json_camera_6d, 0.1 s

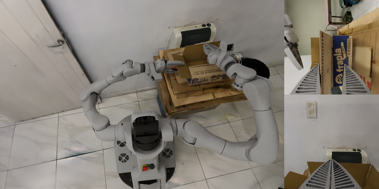R 371 -293 889, -20 -67 72, 98 -20 9, 0. L 240 -178 969, 96 -8 26, -19 47 86, 66. Camera 1735, -1 -46 -89
{"right": {"position": [0.371, -0.293, 0.889], "rotation": [-0.086, -0.719, -0.690, 0.976, -0.199, 0.085], "gripper": 0.000}, "left": {"position": [0.240, -0.178, 0.969], "rotation": [0.191, 0.880, -0.435, -0.190, 0.468, 0.863], "gripper": 0.066}}

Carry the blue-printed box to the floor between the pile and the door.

{"right": {"position": [0.377, -0.303, 0.892], "rotation": [-0.071, -0.714, -0.697, 0.982, -0.173, 0.076], "gripper": 0.000}, "left": {"position": [0.240, -0.175, 0.970], "rotation": [0.192, 0.877, -0.441, -0.146, 0.470, 0.870], "gripper": 0.053}}
